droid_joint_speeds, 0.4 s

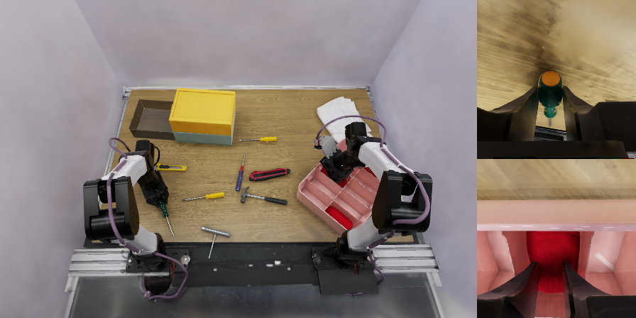R joints -6 90 55 -44 -15 -49, 279 -311 46, 21 25 -95, 71 -70 -3, 25. L joints 6 88 46 -47 -1 -21, 206 319 15, 1 1 -100, 45 -89 -1, 26. Camera -165 43 961, 50 -1 -87, -1 -100 0

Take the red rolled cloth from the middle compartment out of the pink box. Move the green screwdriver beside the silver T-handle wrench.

[0.00, 0.02, -0.02, 0.02, -0.01, 0.00, 1.00, 0.01, -0.09, 0.12, -0.27, 0.01, -0.03, 1.00]
